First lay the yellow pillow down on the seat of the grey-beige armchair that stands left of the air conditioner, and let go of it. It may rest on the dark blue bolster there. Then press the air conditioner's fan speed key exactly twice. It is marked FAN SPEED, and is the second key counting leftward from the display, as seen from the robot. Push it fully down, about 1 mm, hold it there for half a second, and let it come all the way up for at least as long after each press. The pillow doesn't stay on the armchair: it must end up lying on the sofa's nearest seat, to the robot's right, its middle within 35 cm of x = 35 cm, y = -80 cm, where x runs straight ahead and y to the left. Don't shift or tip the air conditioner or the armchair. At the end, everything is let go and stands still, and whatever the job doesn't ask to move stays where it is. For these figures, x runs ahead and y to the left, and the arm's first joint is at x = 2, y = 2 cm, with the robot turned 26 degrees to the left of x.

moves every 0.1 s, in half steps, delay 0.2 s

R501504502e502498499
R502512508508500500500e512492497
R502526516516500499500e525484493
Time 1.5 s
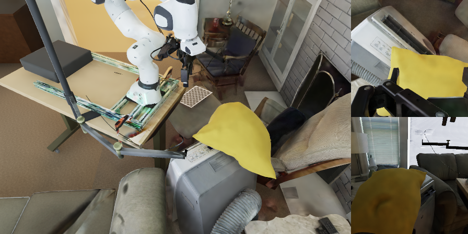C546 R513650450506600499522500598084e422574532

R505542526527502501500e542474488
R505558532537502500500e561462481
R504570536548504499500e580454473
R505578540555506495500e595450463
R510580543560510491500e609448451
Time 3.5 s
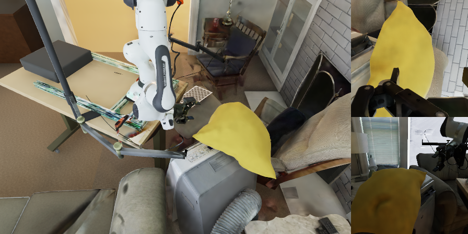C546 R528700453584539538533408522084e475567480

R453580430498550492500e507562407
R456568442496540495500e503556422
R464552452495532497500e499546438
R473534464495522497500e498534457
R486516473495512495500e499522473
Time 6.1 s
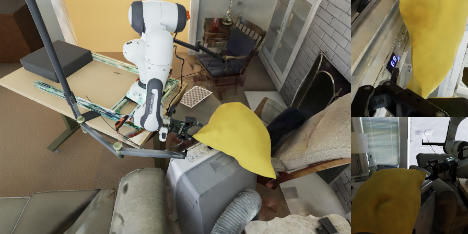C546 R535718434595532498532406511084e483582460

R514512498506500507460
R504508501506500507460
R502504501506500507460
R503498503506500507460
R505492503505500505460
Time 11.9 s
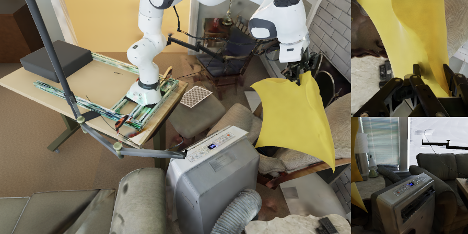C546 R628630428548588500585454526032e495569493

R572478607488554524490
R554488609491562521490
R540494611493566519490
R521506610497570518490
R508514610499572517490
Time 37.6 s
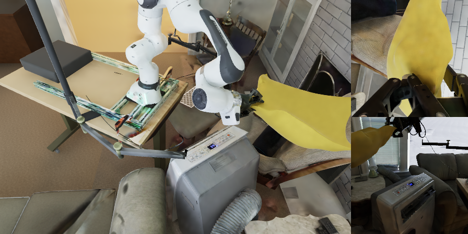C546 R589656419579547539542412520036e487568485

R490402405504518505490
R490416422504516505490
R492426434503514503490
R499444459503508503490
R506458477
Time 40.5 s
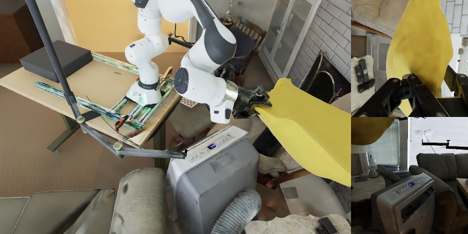C546 R576629385584550519550413508036e482568482

R378414385503538497490
R373414388505538496490
R367418396505538496490
R362422402505538496490
R354430408506540498490
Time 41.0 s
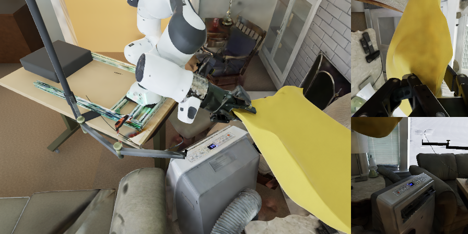C546 R552614362587549499549413496036e478567480

R347436414506540498490
R340444425508540500490
R334452435509538502490
R327460445509538504490
R323466454510538506490
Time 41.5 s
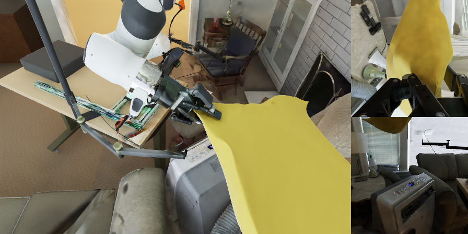C546 R522602345585549479546413481036e472567479

R318472466512538505490
R316478475512538507490
R316484488512536507490
R315488498513536509490
R316494510515534508490
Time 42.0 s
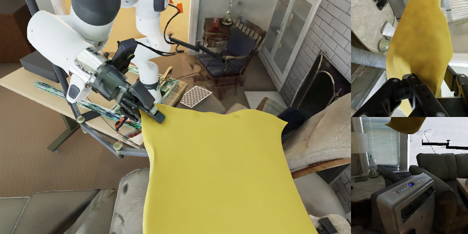C546 R487597338575554463543417465036e466567479

R316498519515534510490
R317502529515534510490
R317504535515534510490
R319506545515534510490
R321508551515534510490
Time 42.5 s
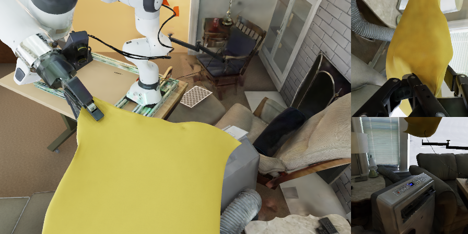C546 R450597342562564455540424448036e461566480

R325508556516534512490
R326510562514534513490
R330512567514534513490
R331514571513534511490
R333522578513532511490
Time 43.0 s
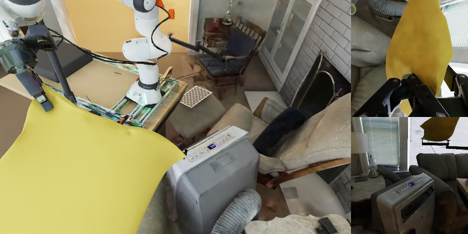C546 R415600354547573450533433433036e456566482

R334528582513532511490
R337542586513532511490
R342554586513532509490
R352576587512530507490
R359592590512528505490
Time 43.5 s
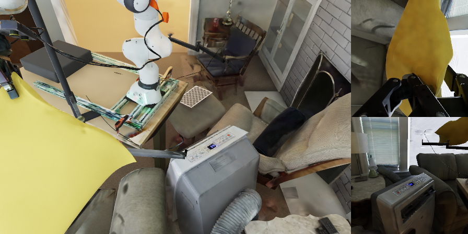C546 R383604371532580450523442422036e452566483

R368616585509524502490
R375632579507522502490
R387652563502518501490
R397666548498516501490
R413680529494514500490e464534448
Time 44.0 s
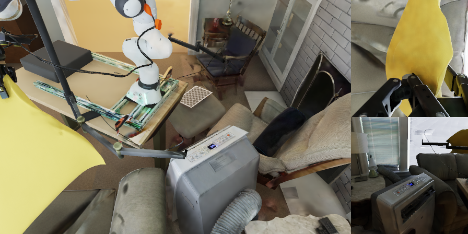C546 R359622390525585453508450414036e448568480

R424692517490514501490e459542445
R436698508488512501490
R445698505486512502490
R452696505487510504490
R455696509487510506490
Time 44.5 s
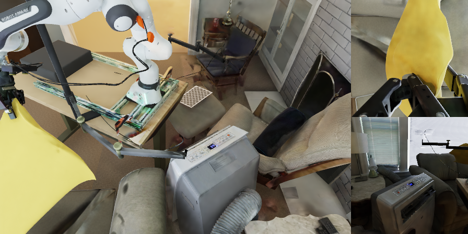C546 R346655396524582449499448415036e441575469

R456694513486510508490
R457694516486512510490
R459688518487510512490
R462682519487510514490
R466666520488508516490
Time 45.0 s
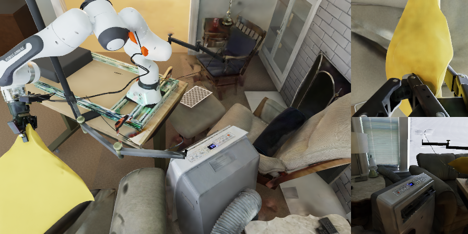C546 R340692397521578441494441419036e432588458

R468652519488506516490
R471628516488504516490
R473610514488504516490
R474588510487504514490
R476574509489504513490
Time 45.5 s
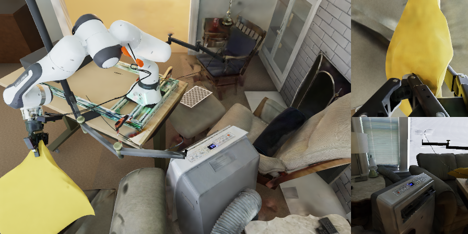C546 R338722399516574435494435424036e423603451

R477548508493504512490
R480526510496504509490
R482510509498504509490
R486502508498504507490
R486500510500504506490
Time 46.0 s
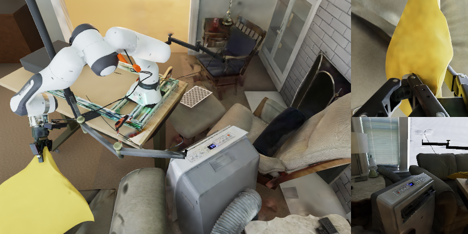C546 R336733399513571431496431428036e419610450

R489502512500504506490
R491502513
R496498509
R501494504
R504492501
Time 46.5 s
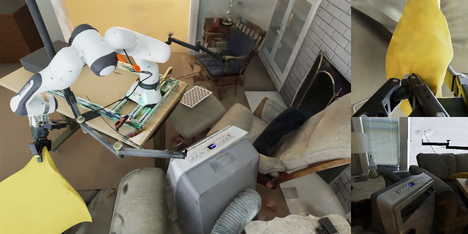C546 R334734400510572431497431428036e418611450

R506492498
R508494500
R507496502
R505500505
R504500505
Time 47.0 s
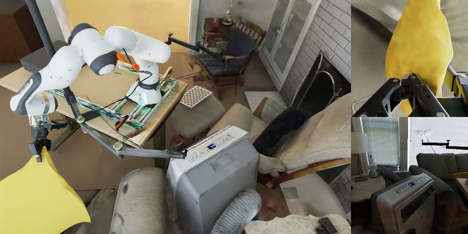C546 R334733399509571430497430428036e418610451

R503502503
hold
hold
hold
hold
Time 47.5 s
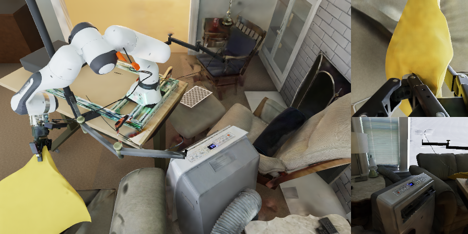C546 R334733400509571430497430428036e418610451

R501516496
R502532491
R501558489502500499490
R497580488
R493600490503502497490
R487612489
R481612491
R477608494
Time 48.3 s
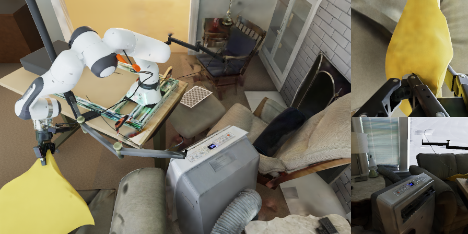C546 R337741399509572431496431428036e417614450

R476588494
R476572494
R477552494
R479538493
R482528497500500500540
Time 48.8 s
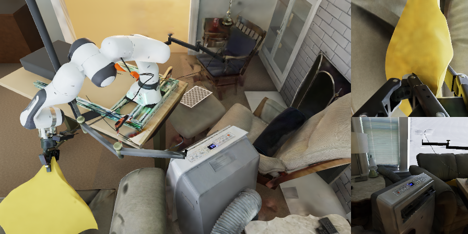C546 R337755398510572432495432427036e414624448

R485524498500500500540
R487526504504500499540
R492534515506500498539
R499544527512500497530
R503550539517500495520
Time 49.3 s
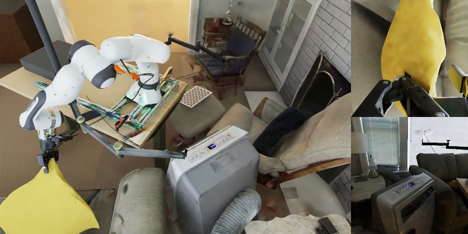C546 R335756397509572431495431428059e414626448

R510560557525500493511
R516570572532500489500
R518574586540500487500
R518576595546500485500
R513570590546500487500
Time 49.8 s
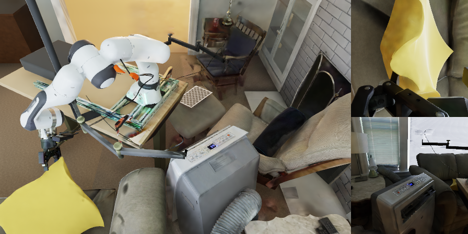C546 R336758402510576435495436424085e414626448

R507564585544502487500
R498546573541502491500
R488532568537502492500
R477500550529502494500
R471476535524502495500
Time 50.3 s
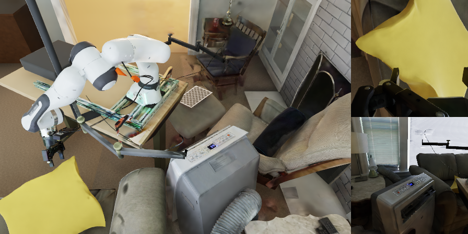C546 R337763413515585450492451413085e415627447

R472458520519500495500
R477448508515500494500
R490468507512500492500
R499492511510500491500
R509514516510500491500
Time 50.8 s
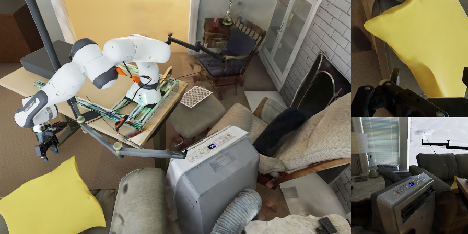C546 R330753416514589456492457410084e416624447

R512526520512500490500
R512528521512502490500
R512528521512502492500
R507526519510500493500
R502522514507500496500
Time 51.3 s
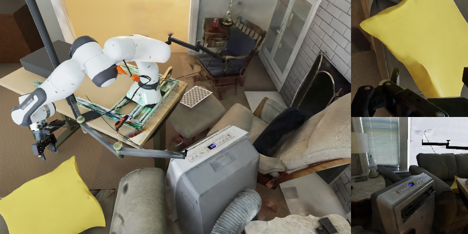C546 R330751416515589457491458410085e416622447

R498514507
R494508500
R495502495
R496498493
R499498496
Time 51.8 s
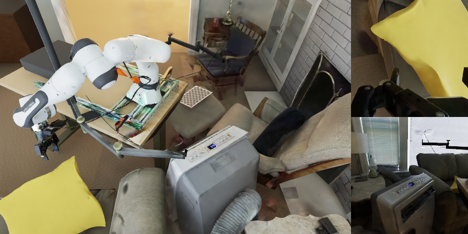C546 R331754418517590460490462408085e416624447

hold
hold
hold
hold
hold
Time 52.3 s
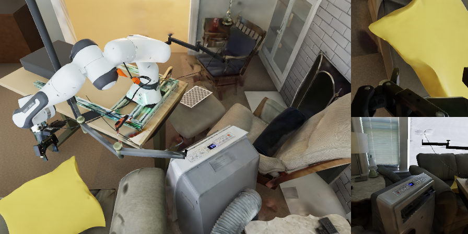C546 R331754417517590461490462408085e416625446

hold
hold
hold
hold
hold
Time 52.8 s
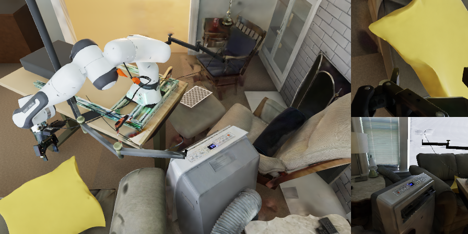C546 R331754417517590461490462408085e416625446

hold
hold
hold
hold
hold
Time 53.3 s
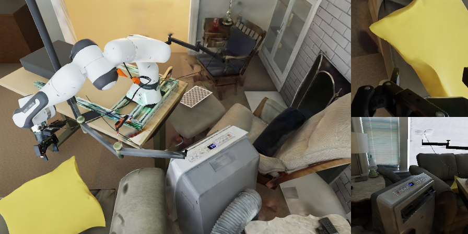C546 R331754418517590461490462408085e416625446

done
